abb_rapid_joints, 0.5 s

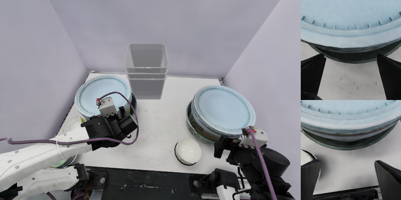R joints -11 12 40 -62 -1 -1, 132 -329 189, 82 -15 -55, -18 -98 0, 85. L joints -54 73 56 -57 -57 -72, 239 185 176, 76 37 -53, 44 -90 0, 84. Camera -12 0 711, 58 1 -81, 3 -100 1
T_ROB_R: MoveAbsJ [-11.3,12.3,40.5,-61.6,-1.3,-0.6], vmax, fine, tool0;
T_ROB_R: g_MoveTo 85.4;
T_ROB_L: MoveAbsJ [-54.3,73.2,55.8,-57.1,-56.7,-71.9], vmax, fine, tool0;
T_ROB_L: g_MoveTo 83.9;

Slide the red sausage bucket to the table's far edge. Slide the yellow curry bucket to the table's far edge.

T_ROB_R: MoveAbsJ [-20.5,15.1,34.6,-52.1,-10.5,-6.0], vmax, fine, tool0;
T_ROB_R: g_MoveTo 85.0;
T_ROB_L: MoveAbsJ [-54.3,73.2,55.8,-57.3,-56.7,-71.9], vmax, fine, tool0;
T_ROB_L: g_MoveTo 84.9;
